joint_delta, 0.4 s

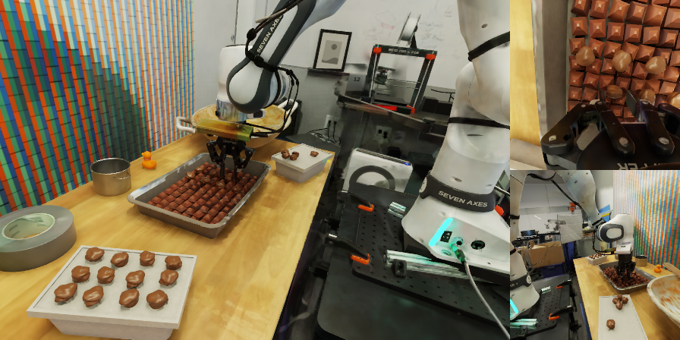R joints 8 27 -5 -128 5 154 78, 538 17 41, -1 0 -100, 98 18 -1, 33. Camera 194 665 417, 34 -83 -44, -90 -42 11

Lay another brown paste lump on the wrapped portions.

R502497499493499509502504
